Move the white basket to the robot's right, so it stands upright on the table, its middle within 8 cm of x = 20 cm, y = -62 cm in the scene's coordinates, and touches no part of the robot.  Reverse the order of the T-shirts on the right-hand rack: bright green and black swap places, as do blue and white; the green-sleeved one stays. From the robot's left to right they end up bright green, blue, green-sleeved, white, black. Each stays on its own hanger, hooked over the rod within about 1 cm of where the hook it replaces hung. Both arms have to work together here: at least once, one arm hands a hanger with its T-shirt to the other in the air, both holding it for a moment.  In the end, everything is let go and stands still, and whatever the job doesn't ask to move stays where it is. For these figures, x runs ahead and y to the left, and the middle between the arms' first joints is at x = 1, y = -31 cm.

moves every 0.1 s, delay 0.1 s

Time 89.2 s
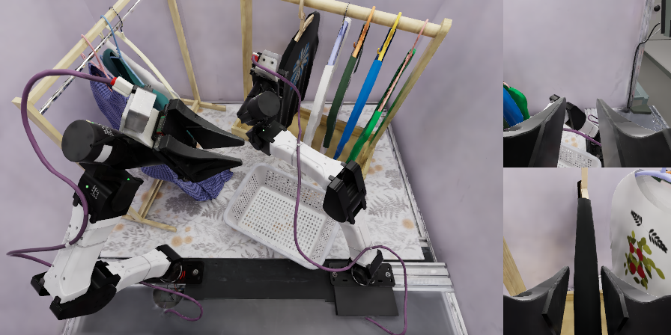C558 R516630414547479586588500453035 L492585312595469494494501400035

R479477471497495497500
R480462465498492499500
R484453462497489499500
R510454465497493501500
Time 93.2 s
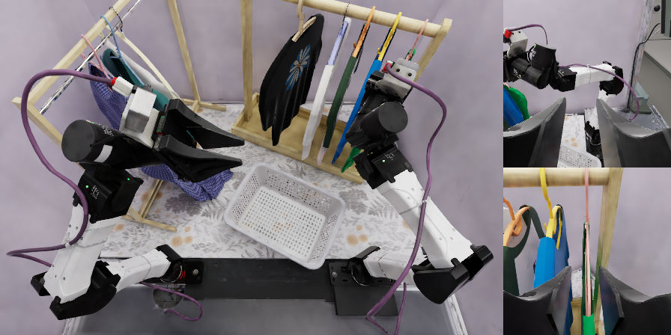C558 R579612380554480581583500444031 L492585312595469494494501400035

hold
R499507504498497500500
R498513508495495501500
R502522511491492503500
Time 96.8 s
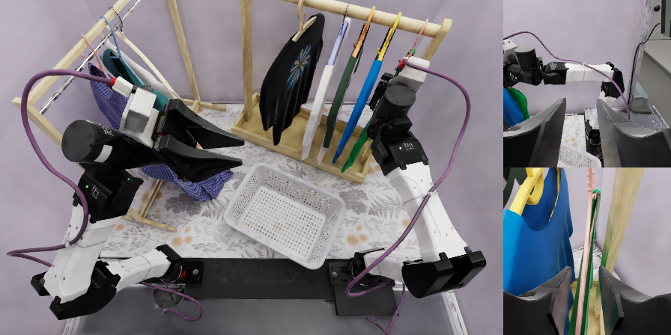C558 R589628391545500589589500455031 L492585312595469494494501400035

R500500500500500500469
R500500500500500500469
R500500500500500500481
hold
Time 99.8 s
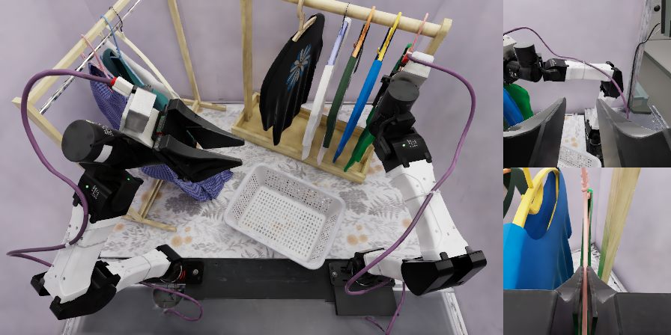C558 R589625391546500589589500454004 L492585312595469494494501400035

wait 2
R499499499499498501496
R498497499498496501496
R499491496499496501496
R500485493499496502496
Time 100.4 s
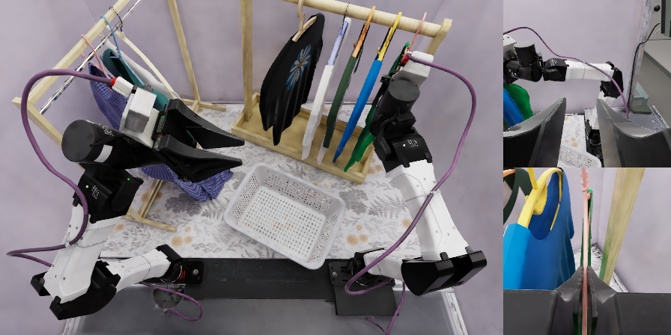C558 R588624391544500590590500456004 L492585312595469494494501400035

R501483490
R500483488497500501496
R497487485496501501496
R495493484495502500496
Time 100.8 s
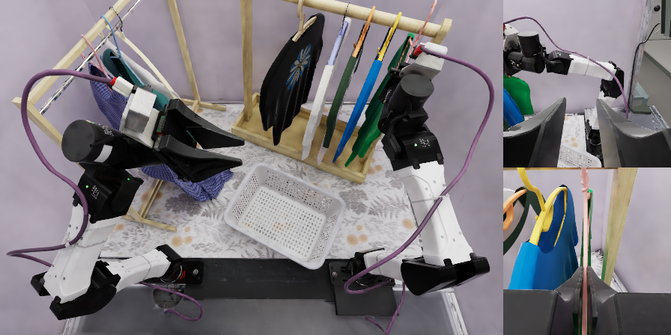C558 R588615388541497591591503459004 L492585312595469494494501400035

R491502481494502500496
R490506478493502499496
R492507470493501499496
R495502462494500500496
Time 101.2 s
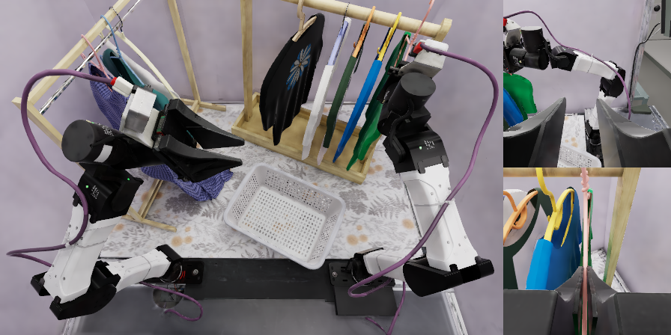C558 R584613384539499592592502461004 L492585312595469494494501400035

R500497452495498500496
R502495447495496500496
R504497442494493500496
R504501440493491499496
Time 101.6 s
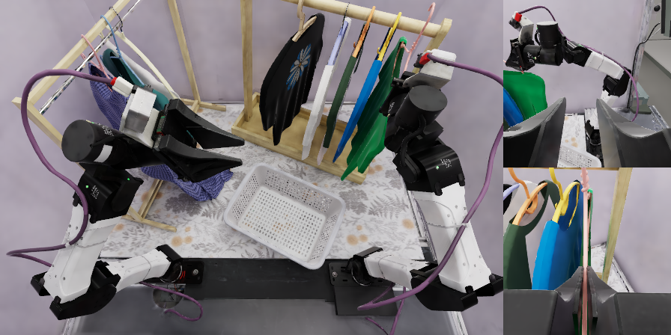C558 R581610372533499594594503467004 L492585312595469494494501400035

R506503438492488498496
R507505437492486497496
R509506436494484496496
R508507435495483496496
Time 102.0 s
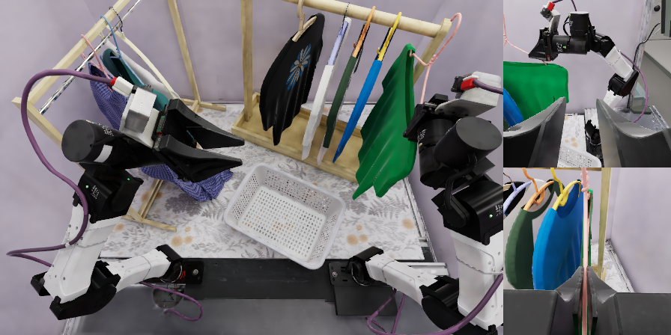C558 R584604351523498597597505477004 L492585312595469494494501400035

R508509435496483494496
R510507435498485493496
R509508437500486492496
R508511439500487492496
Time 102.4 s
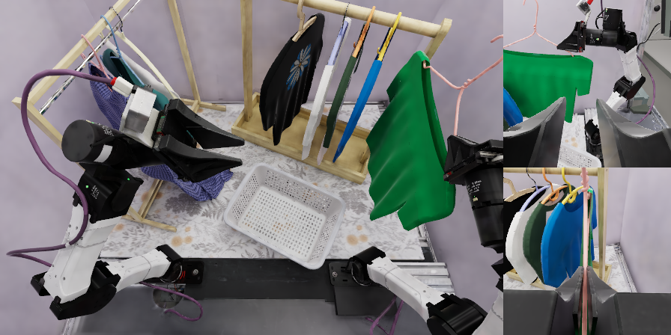C558 R590600327509490599599507492004 L492585312595469494494501400035

R506512437502488492496
R506510435504489493496
R504511435506490494496
R502512435508490494496
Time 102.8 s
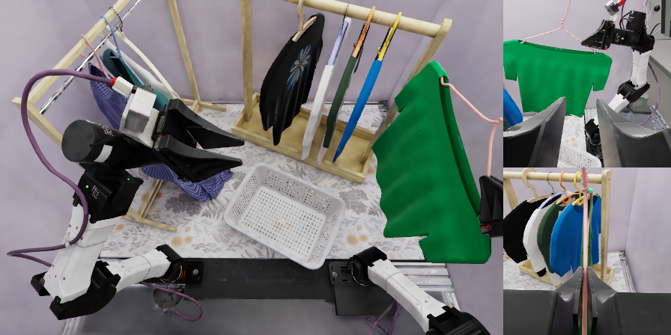C558 R594598304498478598600506503004 L492585312595469494494501400035

R499514437509491494496
R498515439510491494496
R495514444511490495496
R493514449510488495496
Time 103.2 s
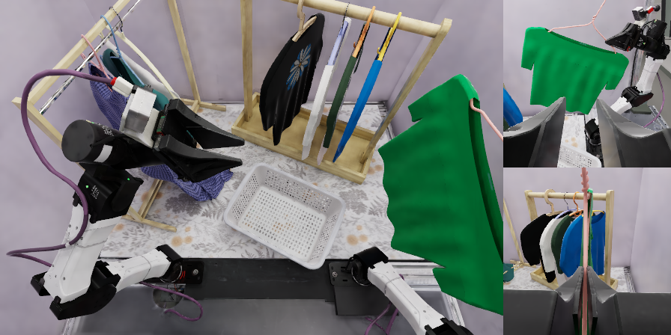C558 R596599281491461592599505512004 L492585312595469494494501400035

R489513459508487496496
R486512466506485497496
R482512478503484497496
R479512485500482498496
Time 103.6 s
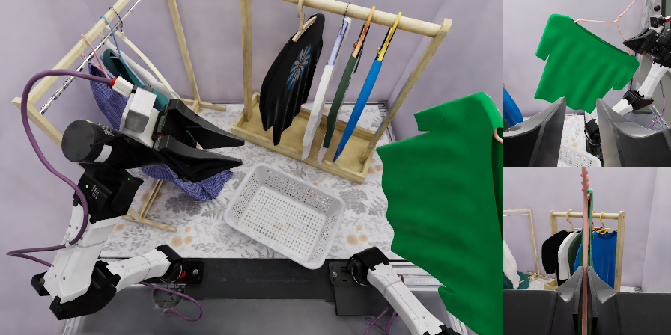C558 R596601263480446582597501524004 L492585312595469494494501400035

R476511493497481498496
R474509498495480498496
R471508508491478496496
R468508514489476495496
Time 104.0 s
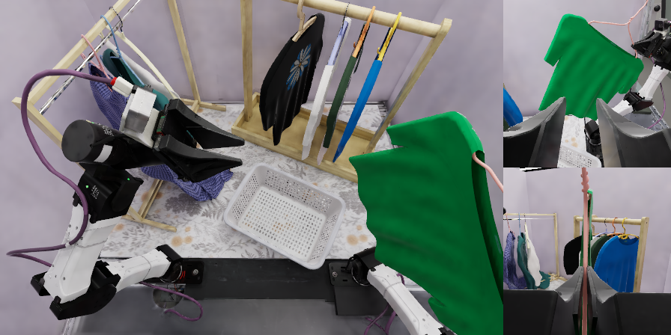C558 R591602257467443575592499539004 L492585312595469494494501400035

R464507525485474493496
R459506535482474490496
R455502542482474488496
R452497549482474487496
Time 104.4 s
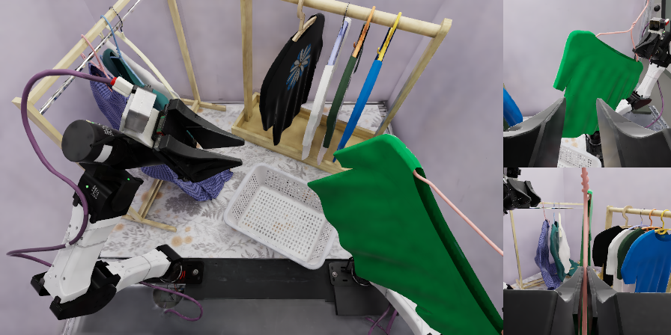C558 R583604259446451569580497560004 L492585312595469494494501400035

R445493559482474485496
R441490564483474485496
R438489564486474486496
R437489560489474487496
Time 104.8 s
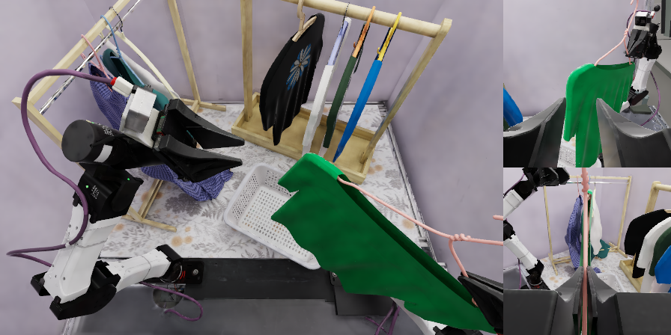C558 R571604272424470557561497579004 L492585312595469494494501400035

R436490556492475489496
R436490551495476490496
R436493549497477492496
R436496547498478492496
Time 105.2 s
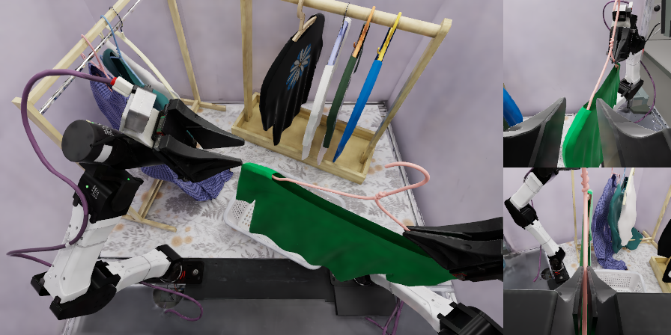C558 R556602286410484541542500591004 L492585312595469494494501400035

R439500545500479493496
R443501543501481494496
R449504540502482496496
R453506537503484496496
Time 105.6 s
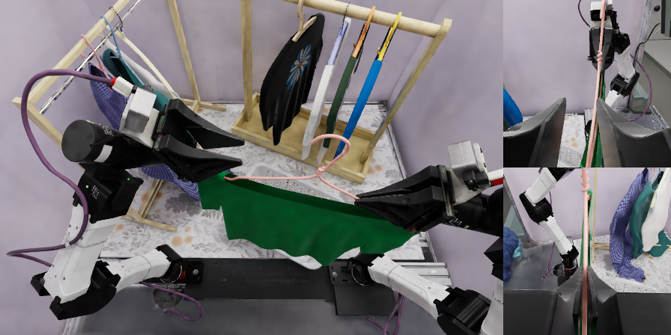C558 R537601301402492520520502598004 L492585312595469494494501400035

R463509530502488497496
R471509524502491497496
R482509516501495497496
R489508509501497498496
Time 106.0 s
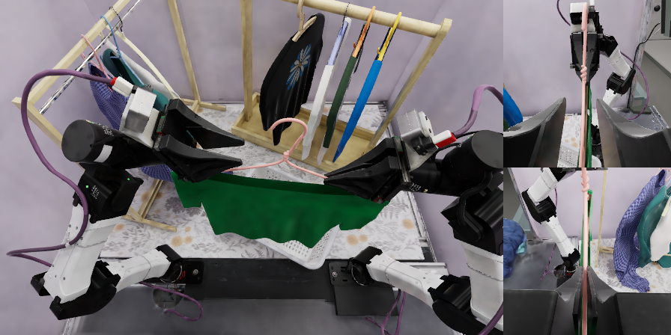C558 R527602309401494509509501600004 L492585312595469494494501400035

R493508506
R494508506
R495509507
R495510507498500497496
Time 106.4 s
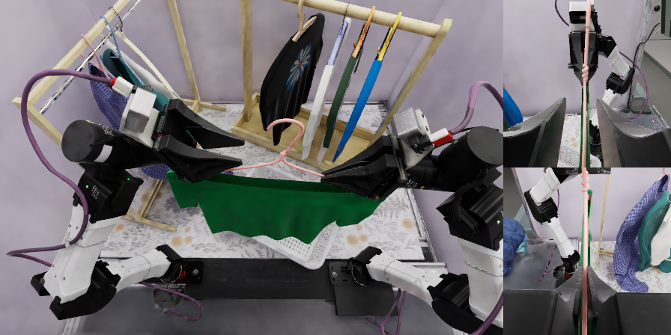C558 R526601310400493506507498600004 L492585312595469494494501400035

R495510507498500497496
R496508506498500498496
R497507505498500498496
R498505503
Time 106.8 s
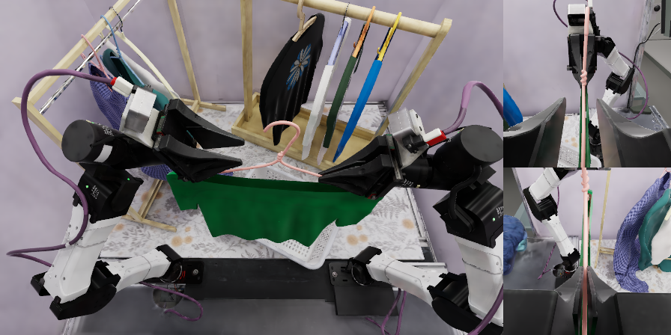C558 R525603311400495506506498600004 L492585312595469494494501400035

hold
hold
hold
hold
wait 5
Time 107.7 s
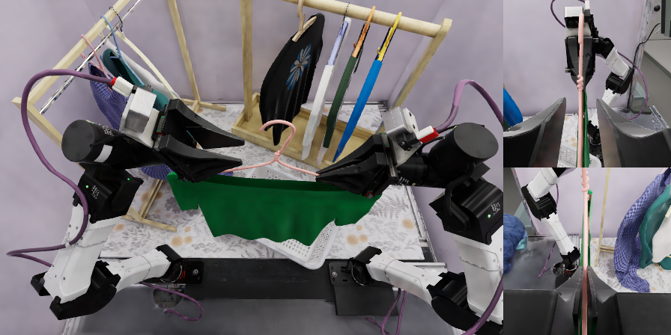C558 R524604312400496506506499600004 L492585312595469494494501400035

hold
hold
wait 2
L510502503501499501500
L519505506502499501500
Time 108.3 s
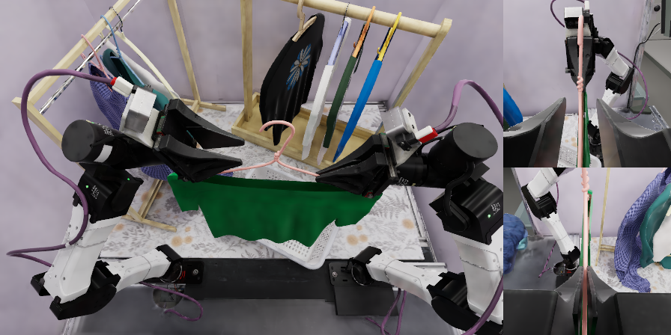C558 R524604312400496506506500600004 L493585312595469494494501400035

L527506506
L527505509501498501500
L523503508501497501500
L516499505502497500500
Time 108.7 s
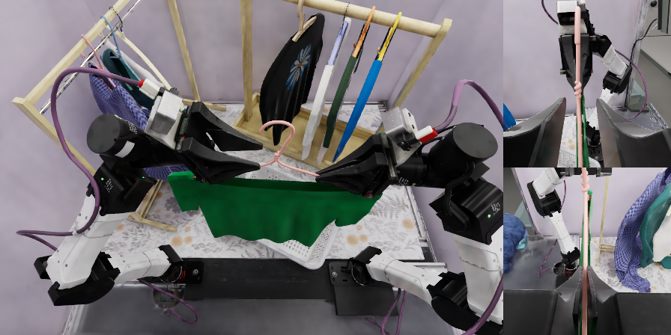C558 R524604312400496506506500600004 L500588312595470490490501400035

L510496501503497499500
L504494499503497498500
L503494499502498498500
L503494498
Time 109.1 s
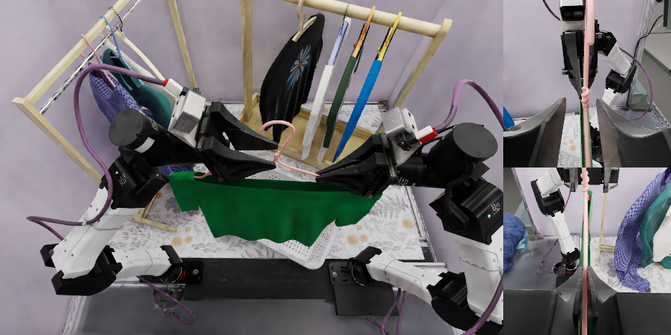C558 R524604312400496506506500600004 L506590314596472491491501400035

L504495497501499499500
L504494495502500499500
L503494496
L501494497
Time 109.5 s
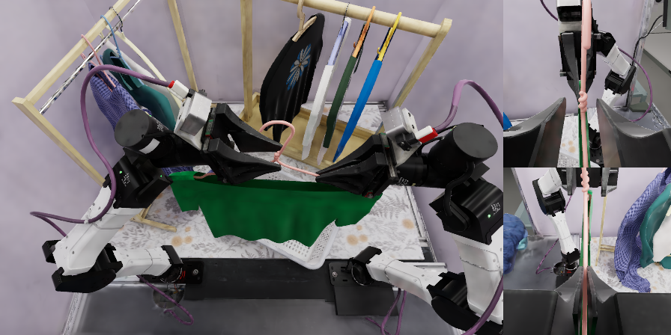C558 R524604312400496506506500600004 L508590313595472490490501401035

L499495499
L497494500
L497494500
L496494499
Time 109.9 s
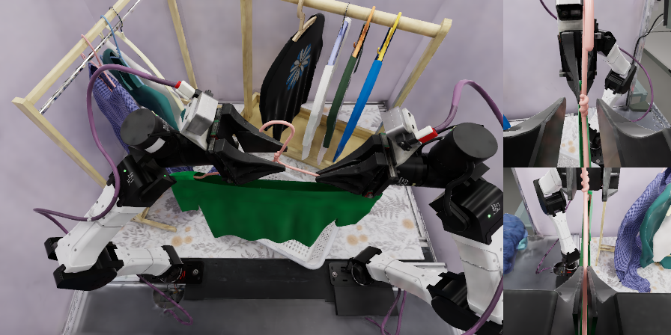C558 R524604312400496506506500600004 L510591313596473490489501401035

L495493498
L496494498
L497496498
L498498499
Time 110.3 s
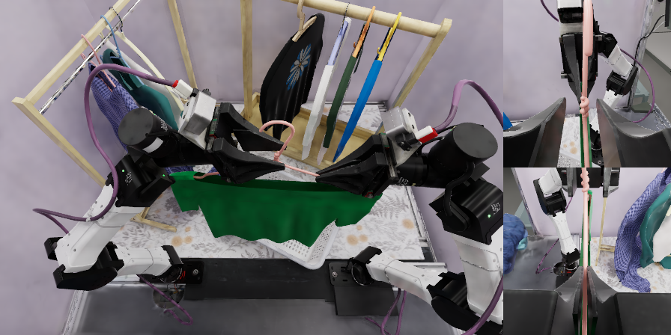C558 R524604312400496506506500600004 L509589313596472490491502400035

L498499498
L498499498
L498499498
L499499499
hold
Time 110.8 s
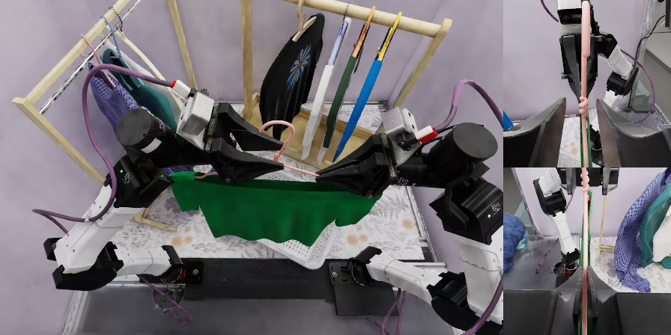C558 R524604312400496506506500600004 L509589313595472491491502400035

hold
hold
L501500500499501500466
L501500500499501500466
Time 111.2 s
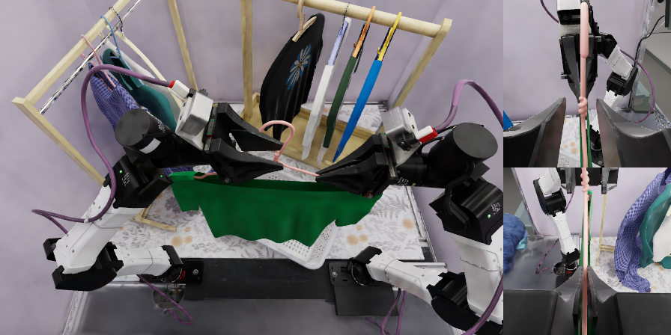C558 R524604312400496506506500600004 L509589313595472491491502400029

L501500500499501500478
hold
hold
hold
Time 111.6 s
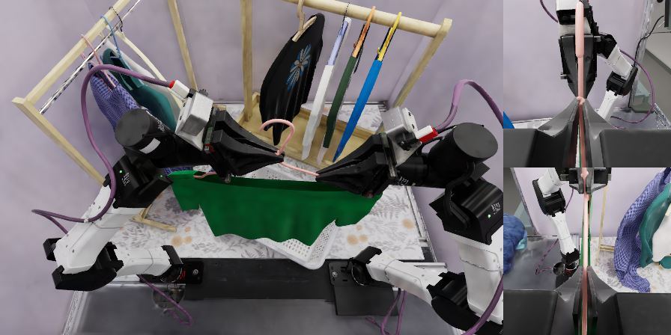C558 R524604312400496506506500600004 L509589312595472490491503400005

hold
hold
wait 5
R500500501500500500526
R500500501500500500526
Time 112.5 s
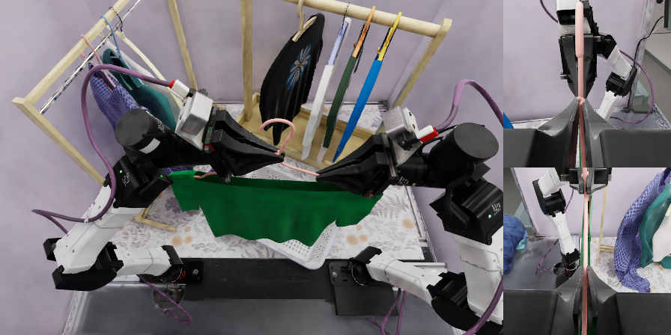C558 R524604312400496506506500600005 L509589312595472490490502400005

R499500501500500500523
R499503501 L498499500
R499504502 L497497499502499499496
R499504502 L497497499503499499496
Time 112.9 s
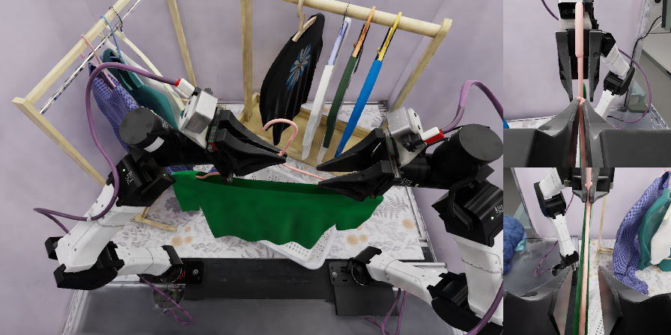C558 R525603311400495506506498600029 L510590312596473489489500401005

R499504502 L497497499502499499496
R499503501 L491498497502500499496
R499502501497500498500 L485498495502502499496
R499498501497500498500 L474498496
R499494501498500498500 L467500500
R499491503498502499500 L470504498
R499492505498503499500 L476506494498503502496
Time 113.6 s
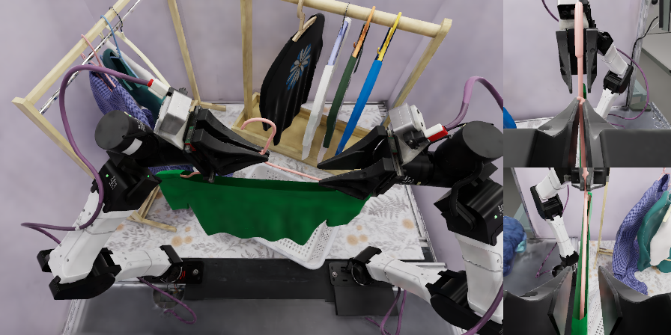C558 R525600311400494506506498600029 L501587312595471490490503401005

R500493518498511501500 L486505479496508502496
R502493532499519503500 L492505470496511502496
R505497548499529505500 L494504464495512501496
R508498558500535507500 L494505462495513502496
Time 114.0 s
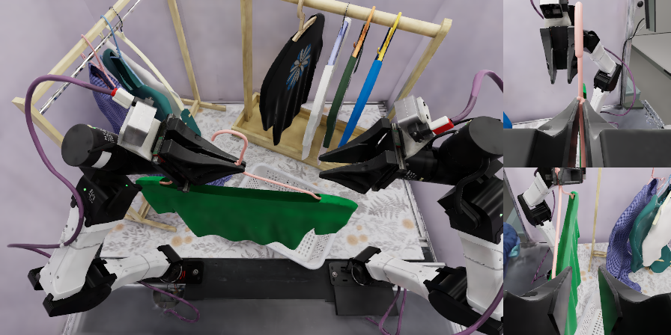C558 R525598313401493511511497599029 L493586306594469486487505401005

R513500565501540509500 L495507469494511503496
R517499567502541510500 L496509476493509504496
R523496567505543511506 L497509480493507504496
R528493564507543511506 L496508483493506504496
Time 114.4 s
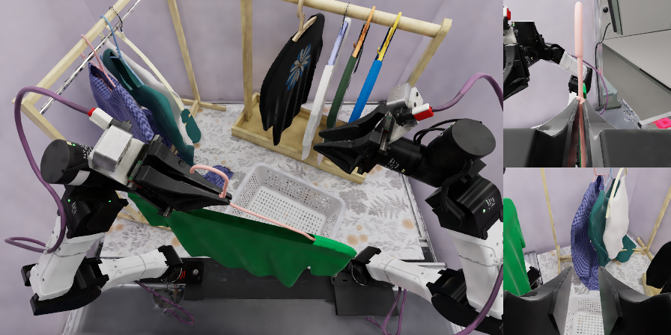C558 R526600329409490540541500591029 L488584292590467471472507404005

R533492560509544511505 L500508492494503504496
R536491557510544510500 L503507501494500504496
R539492554510545509500 L507507507494498504496
R541493550510545508500 L508507508494498504496
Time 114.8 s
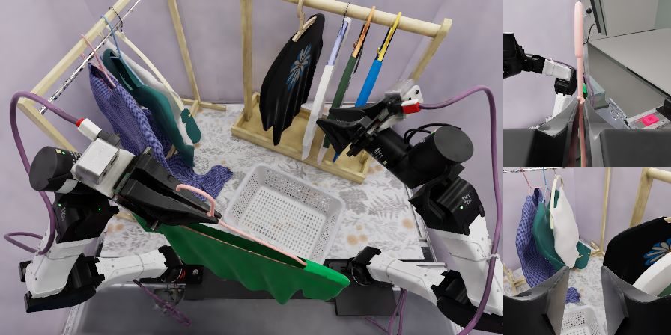C558 R533602347434480573574500567035 L485584285587467464464507407005

R543496545509545507500 L508507508495498504496
R545498541507544505500 L508506508495498503496
R545501536505544504505 L508506508495498503496
R544504532503543503505 L508506508495498503496
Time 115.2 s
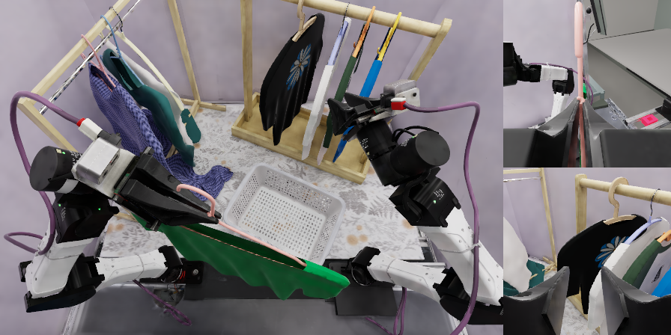C558 R541602358463473589592499539035 L485584285587467464464506407005

R541510526501542503505 L508506508495498503496
R538515524498541502500 L508506508496498503496
R536518519496539501500 L506506506497498503496
R535519515495537501500 L505504504
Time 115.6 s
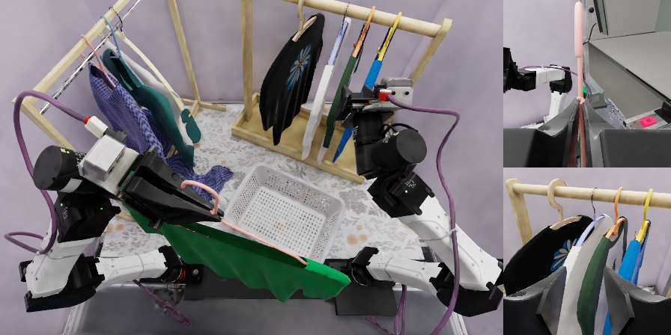C558 R552605368504471596600501496041 L486585286588468466465502406005

R533519509494534502500 L503502502
R531519506494531503500 L503501501
R523518505494524502500
R516518505494518500500
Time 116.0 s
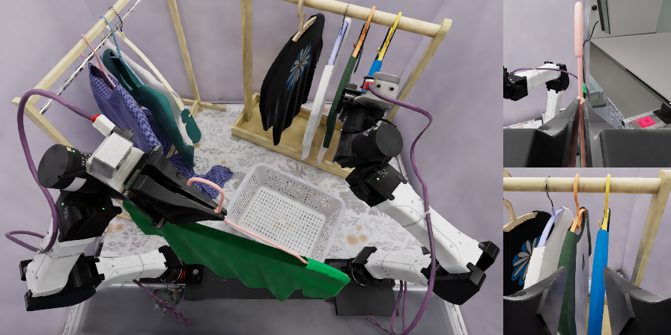C558 R559609372533475591594502467041 L487586287589469468466499406005

R510514503495512499500 L499498499
R508511501496508498500 L497498499
R505510501496505498500 L497497498
R503510501496503497500 L497498498
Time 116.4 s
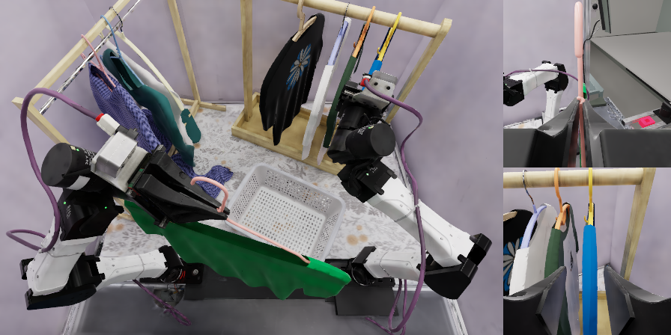C558 R561610373542477588590503457041 L488587287590469468466499406005

R501510502496502497500 L497498497
R501509503496502497500 L497497498
R501509502496502497500 L497498498
R500507502497501497500 L497498498
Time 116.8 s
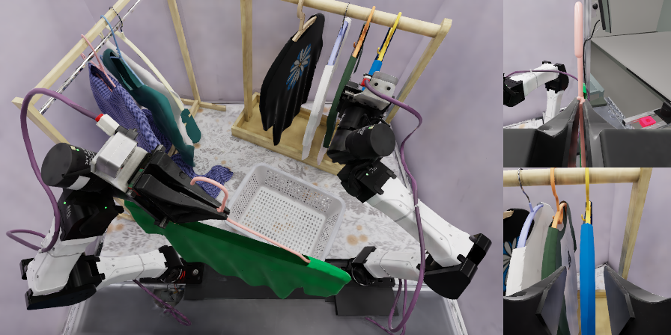C558 R562611373544478587590504456041 L488587287590469468466499406005

R499506502497500497500 L497498498
R498504502498500497500 L497498497
R499502501 L497498497
L497498497
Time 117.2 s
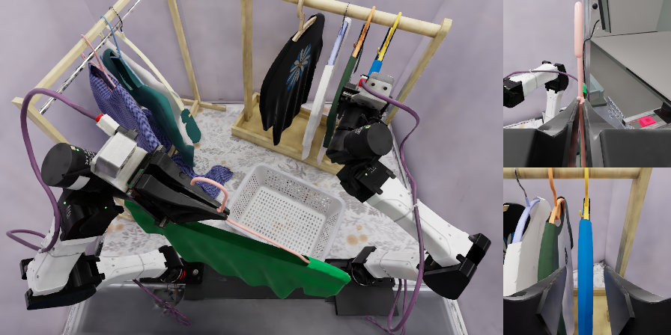C558 R563613373544479587589500455041 L488587287590469468466499406005

L498498498
L498498498
L499498499
L499498499
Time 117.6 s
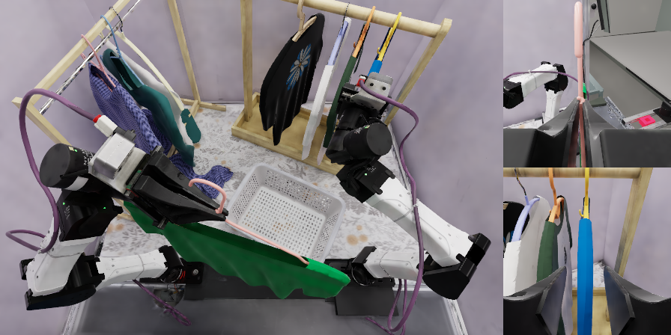C558 R562613373544480587589499454041 L487586287589469467465500406005

hold
hold
hold
hold
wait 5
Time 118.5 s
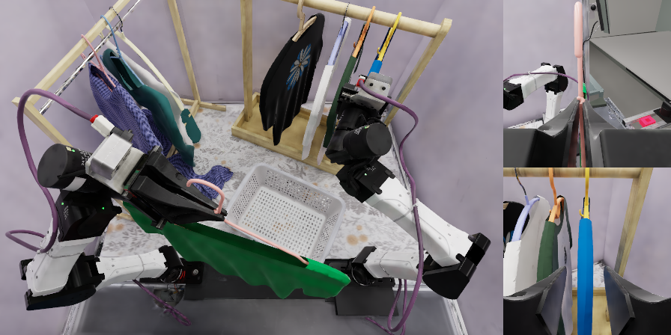C558 R562613373544479587589499454041 L487586286589469467465501406005

R499504506501498501500
R499510512502496502500
R503521520502495502500
R505529526502494501500
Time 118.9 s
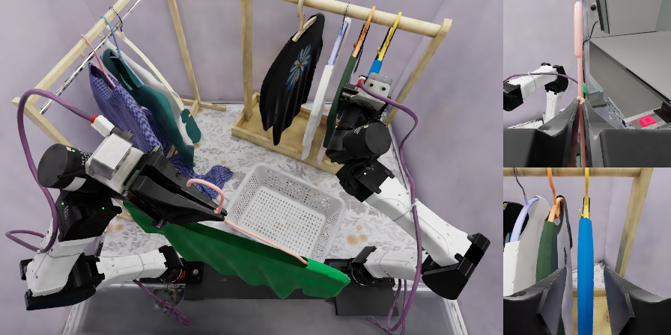C558 R563614374545479587589500454041 L487586286589469467465501406005

R504524521502494501500
R504519519502494502500
R504514516503494503500
R507514516502495503500
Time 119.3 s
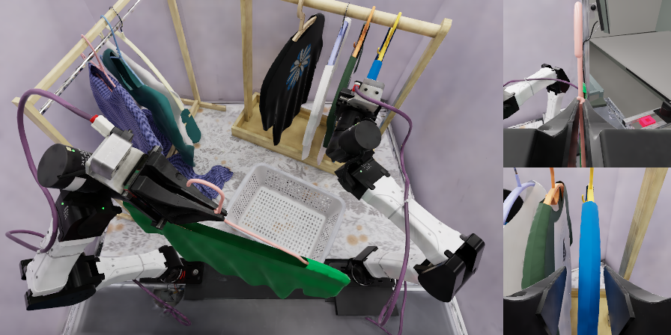C558 R566624382543479588590498456041 L487586286589469467465501406005

R506513516501496503500
R504507515502496503500
R503506514502497503500
R501507513501497502500
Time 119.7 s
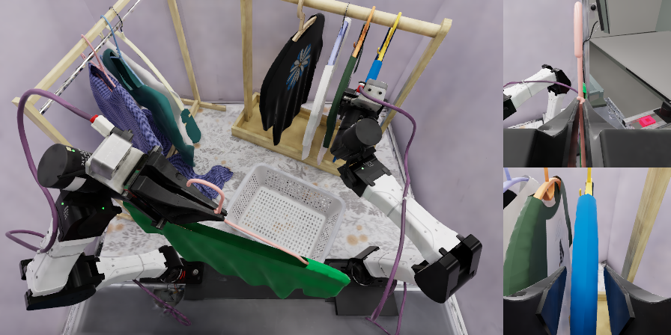C558 R569627386542479588590499457041 L487586286589469467465501406005

R501506510501498502500
R501503508501498502500
R503502507
R504502507501500503500
